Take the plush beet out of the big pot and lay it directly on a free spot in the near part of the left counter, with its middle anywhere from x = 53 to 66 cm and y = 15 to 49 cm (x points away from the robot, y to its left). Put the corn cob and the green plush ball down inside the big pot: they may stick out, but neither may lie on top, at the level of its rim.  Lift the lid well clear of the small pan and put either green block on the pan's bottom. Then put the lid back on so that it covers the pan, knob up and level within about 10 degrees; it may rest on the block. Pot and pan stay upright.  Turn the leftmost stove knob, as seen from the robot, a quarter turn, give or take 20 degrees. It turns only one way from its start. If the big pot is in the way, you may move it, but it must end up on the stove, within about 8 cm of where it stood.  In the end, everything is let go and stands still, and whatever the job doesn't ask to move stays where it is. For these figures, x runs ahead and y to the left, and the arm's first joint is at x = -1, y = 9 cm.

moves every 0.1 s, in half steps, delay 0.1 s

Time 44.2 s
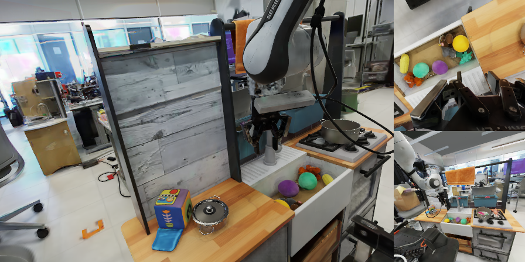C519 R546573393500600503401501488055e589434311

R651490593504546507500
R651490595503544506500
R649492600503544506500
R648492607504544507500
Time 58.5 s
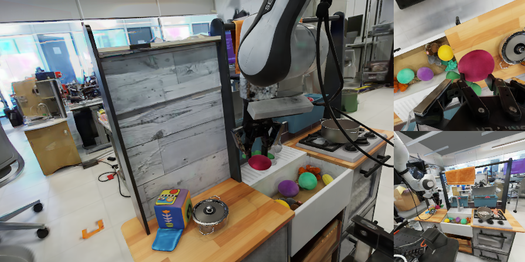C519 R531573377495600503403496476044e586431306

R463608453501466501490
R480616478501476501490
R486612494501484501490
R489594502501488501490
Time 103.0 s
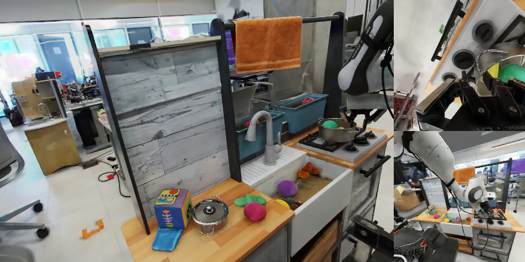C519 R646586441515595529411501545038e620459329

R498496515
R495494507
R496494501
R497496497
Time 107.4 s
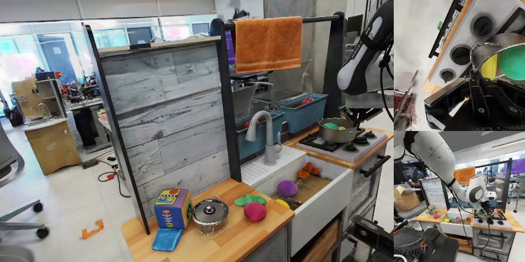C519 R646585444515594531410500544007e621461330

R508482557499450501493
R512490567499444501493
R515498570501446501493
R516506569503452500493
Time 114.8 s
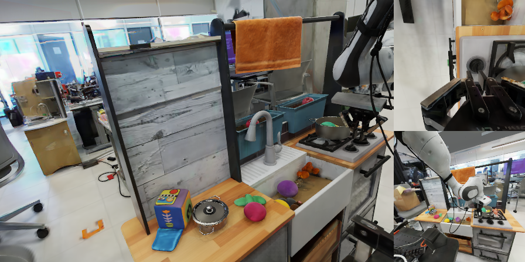C519 R635589425503599511446492584019e618453328

R484516530501496504500
R484514528
R487506525
R490496525
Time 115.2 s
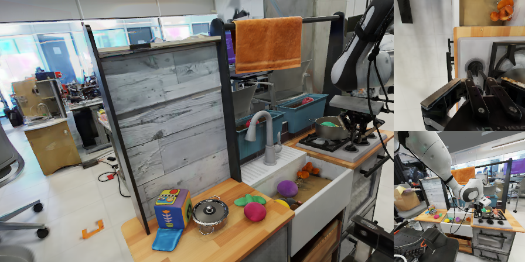C519 R634593427502599511446492584019e618456329

R493488519
R497486511
R500490503
R502496496
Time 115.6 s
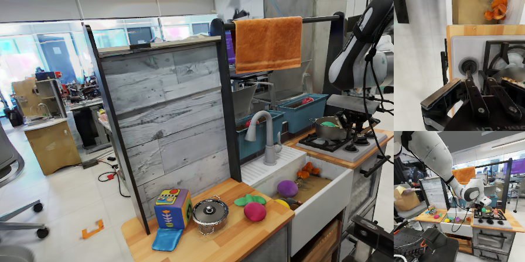C519 R633592430501599512446490583019e619458329

R500500492
R500500492
R500500492
R502500493
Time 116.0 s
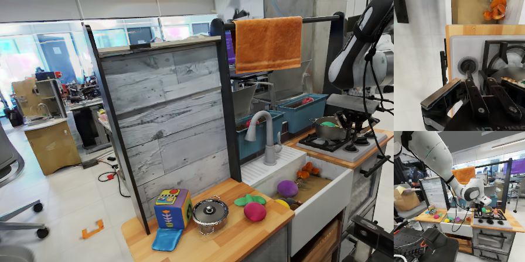C519 R633592430501599512445490583019e619458329

R502500493
R502498493
R500498494
R500496497
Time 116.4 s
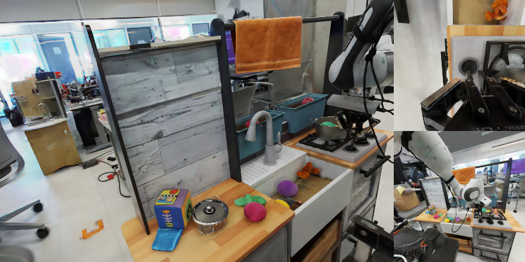C519 R633592430501599512445491583019e619458329

R501494499
R500494500
R500494500
R500494500
hold
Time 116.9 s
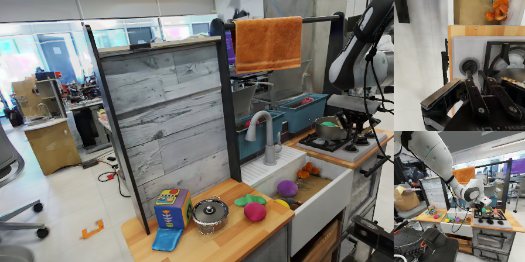C519 R633592429501599512445491583019e619457329

hold
hold
hold
hold
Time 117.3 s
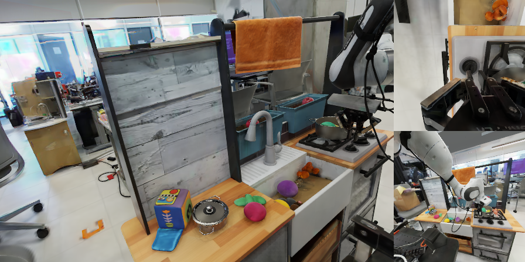C519 R633591429501599512445491583019e619457329

hold
R499512501
R499524501
R500530503
R501536504
R504534507
R504532510
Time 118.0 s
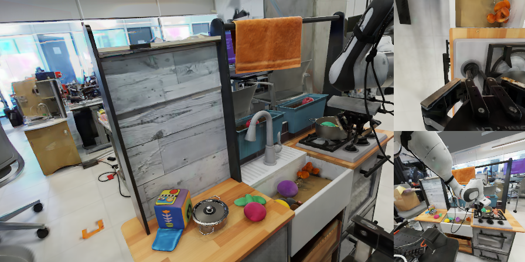C519 R633593428501599511445491583019e619458329

R504526513
R503524516
R503520519
R503518519
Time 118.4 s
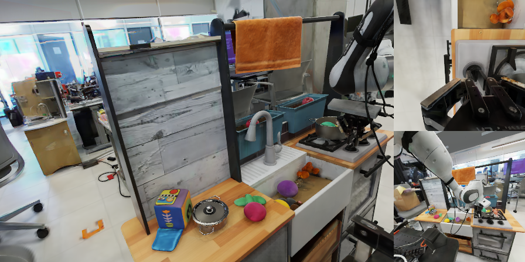C519 R633595427501599511444492583019e619459329

R503516519
R502516520
R502516520
R503516519
R503514519
R503512516
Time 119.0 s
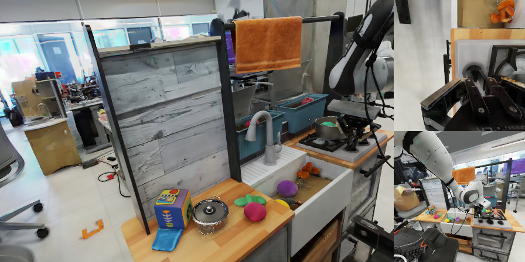C519 R633596428501599511444491583019e619460329

R501506513
R498502507
R497498503
R500500500
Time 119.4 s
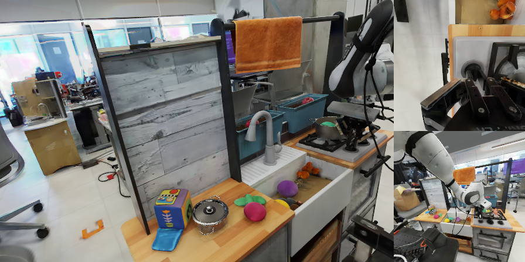C519 R634598429501599512444491583019e619462330

hold
hold
hold
hold
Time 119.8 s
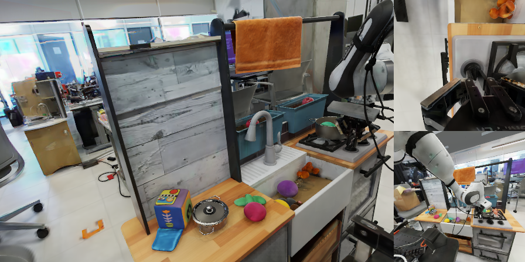C519 R634598430501599512444490583019e619462330

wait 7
R497500497500500500485
R497500497500500500485
R497500497500500500488
R499498493
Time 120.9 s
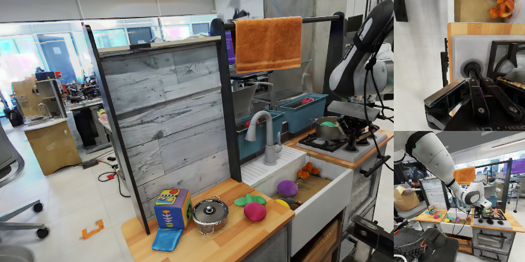C519 R634598430501599512445490583008e620462330

R499496493
R499498493
R499498493
R499498493
R499498493
R499498493
R499498493
R499498493
R499498493
R499498493
R499498493
R499498493
R499498493
R499498493
R499498493499476496500
R499498493499452493500
R499498493498412489500
R499498493498384486500
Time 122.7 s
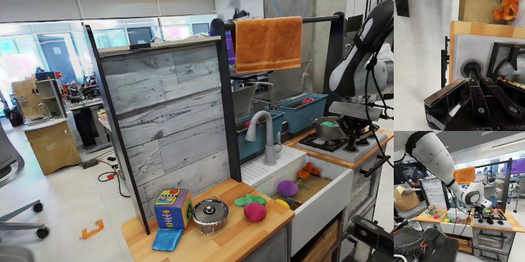C519 R634597430502599512434492575008e620462330

R499498493498368486500
R499498493497360484500
R500498492497358484500
R500498492498356483500
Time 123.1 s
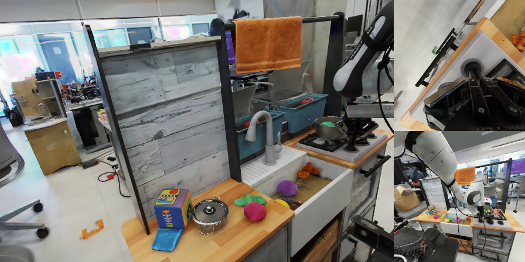C519 R634597430501599512402498522008e626462330

R500498492497372484500
R502498490498388486500
R502498490498426489500
R502498490499456493500
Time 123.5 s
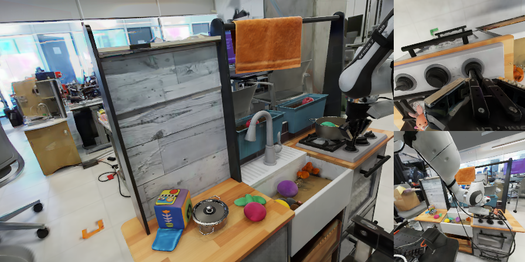C519 R634597430500599513407505462008e631462330

R503498492497476494500
R503498492499486496500
R503498492497490497500
R503498492497492497500
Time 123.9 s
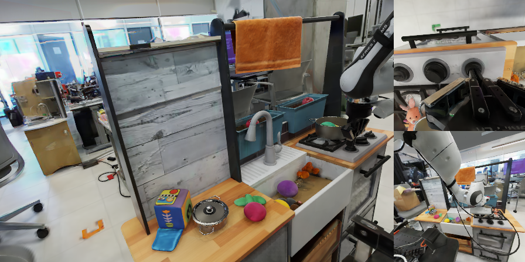C519 R633597430500599513412506453008e632462330

R503498492497492497500
R503498492497492497500
R503498492497492497516
R503498492497492497516
R503498492497492497515
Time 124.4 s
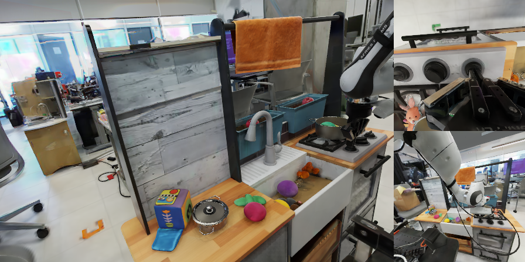C519 R633597430500599513412506452013e632462330

R506496492497494497506
R507496493497494497500
R507496493
R507494493
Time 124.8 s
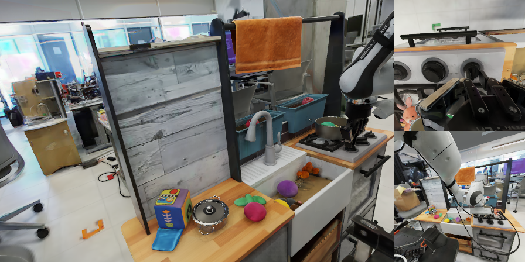C519 R633598430500599512414507450024e632462330

R506494495
R504494496
R504494496
R503494497
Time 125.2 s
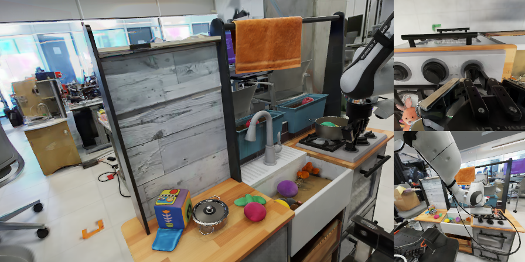C519 R634598429501599512414507449024e632462330

R502476496
R500462494
R501428483
R501400472
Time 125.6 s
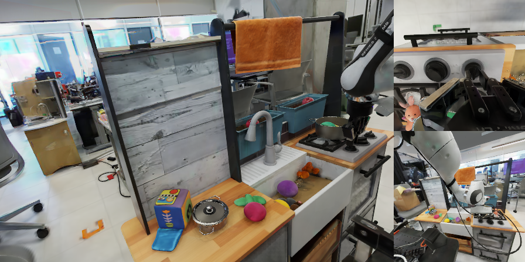C519 R634595429501599512414507449024e633459329

R506378456
R508366444
R507374439
R504388439
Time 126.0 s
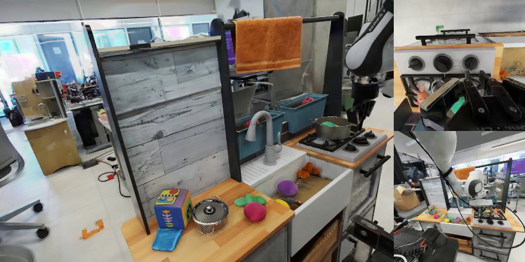C519 R635579426502599512414508449024e633445325

R498416448
R495440459
R491466473
R491486487
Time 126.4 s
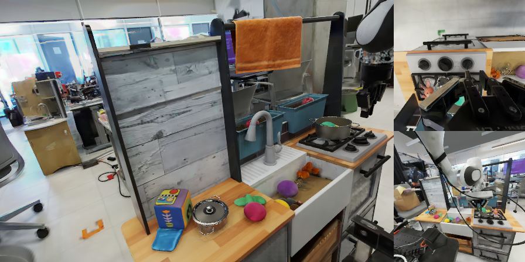C519 R637566420503599511414508449024e633432319

R490496495
R491500502
R493500507
R492498510
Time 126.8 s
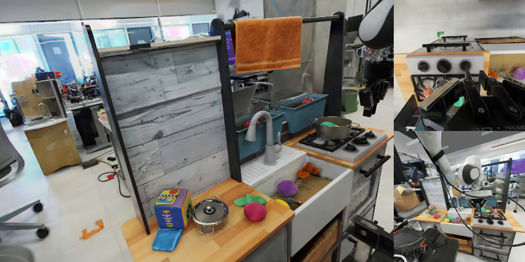C519 R637565417503599510414507449024e633430317

R492498510
R495498510
R495500510
R497500508
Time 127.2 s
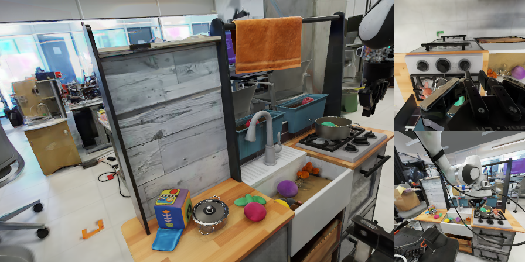C519 R636565418502599510414507449024e633430317

R497500508
R498502507
R500502506
R501502504
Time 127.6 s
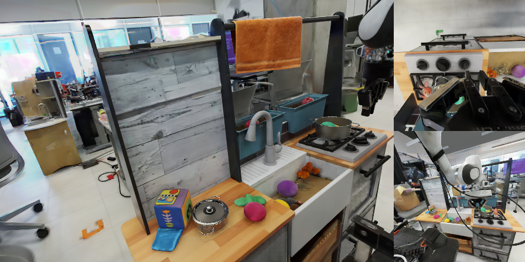C519 R636564418501599511414507449024e633430317

R501502504
R500502503
R500504503
R501504501
R501504501
R501504501
R501504501
R501504501
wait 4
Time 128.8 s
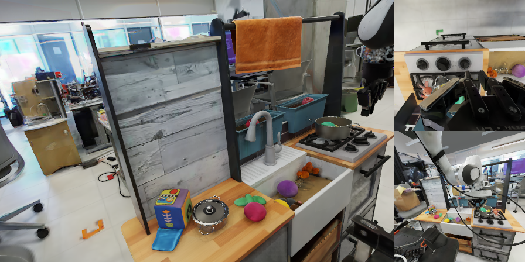C519 R636565419501599511414507449024e633430317

hold
hold
R500500500500500500540
R500500500500500500540
R500500500500500500540
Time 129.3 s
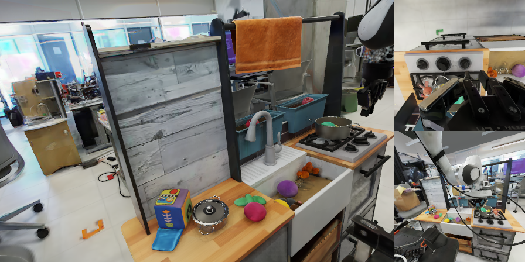C519 R636565419501599511414507449030e633430318

R500500500500500500540
R500500500500500500540
R500500500500500500536
R500500500500500500527
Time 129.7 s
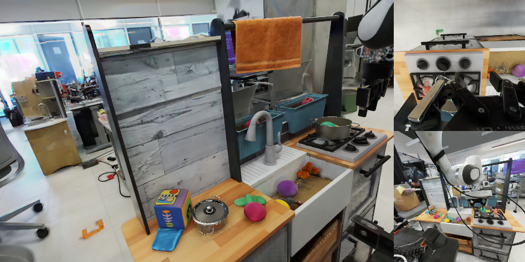C519 R636565419501599511414507449066e633430318

R500500500500500500518
R500500500500500500509
hold
hold
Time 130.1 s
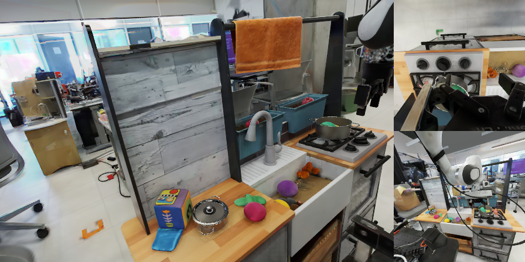C519 R636565419501599511414507449089e633430318

hold
hold
hold
hold
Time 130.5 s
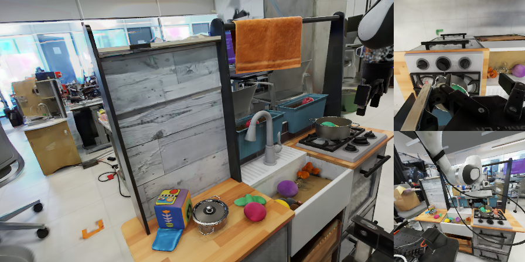C519 R636565419501599511414507449089e633430318

hold
hold
hold
hold
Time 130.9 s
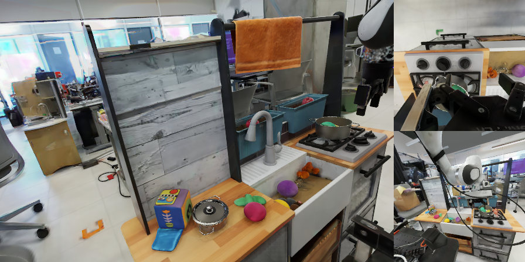C519 R636565419501599511414507449089e633430318

hold
hold
hold
hold
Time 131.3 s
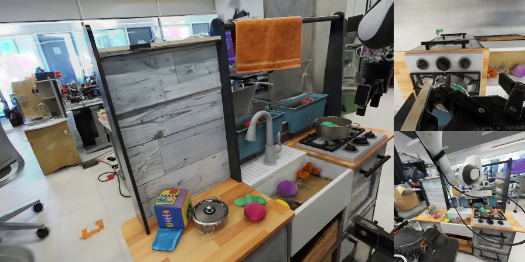C519 R636565419501599511414507449089e633430318

done
